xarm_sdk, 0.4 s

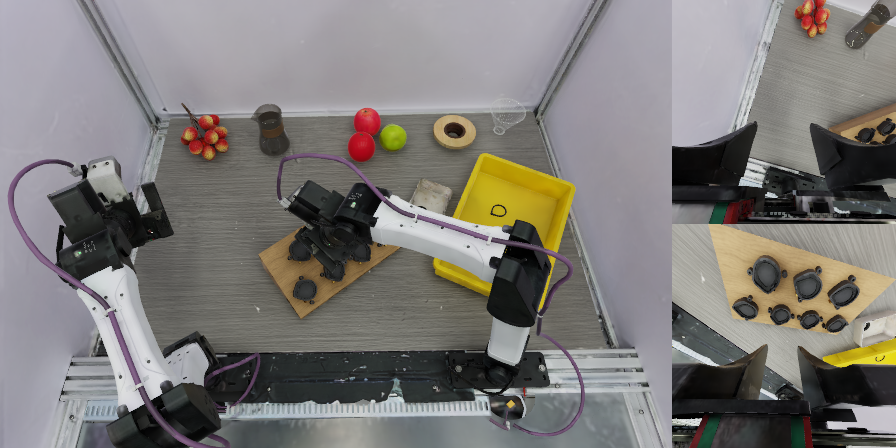R 212 24 165, 33 21 -92, 73 -67 11, 49. L 235 406 253, 75 19 -63, 29 -96 5, 84. Camera -173 15 951, 50 1 -87, -1 -100 -2
right.set_servo_cartesian([211.7, 24.5, 164.8, 173.1, -22.3, 50.2])
right.set_gripper_position(497)
left.set_servo_cartesian([235.1, 405.8, 253.4, 175.5, -50.7, 20.3])
left.set_gripper_position(850)

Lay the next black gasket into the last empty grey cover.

right.set_servo_cartesian([211.4, 23.9, 160.7, 172.9, -21.8, 50.3])
right.set_gripper_position(503)
